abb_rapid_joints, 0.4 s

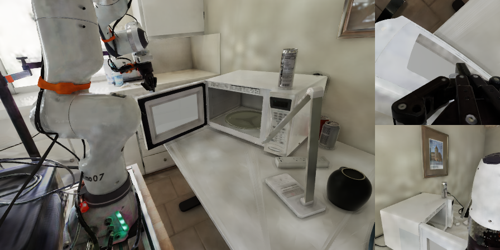R joints 55 8 9 -115 -12 120 115, 288 494 278, 10 -9 -99, 72 70 0, 1. Camera 48 -470 535, 37 83 -42, 90 -44 -8
MoveAbsJ [54.7,8.3,8.7,-114.7,-12.2,120.1,115.1], vmax, fine, tool0;
g_MoveTo 0.5;

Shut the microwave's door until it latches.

MoveAbsJ [53.2,4.5,8.0,-119.5,-11.7,121.2,113.2], vmax, fine, tool0;
g_MoveTo 0.0;
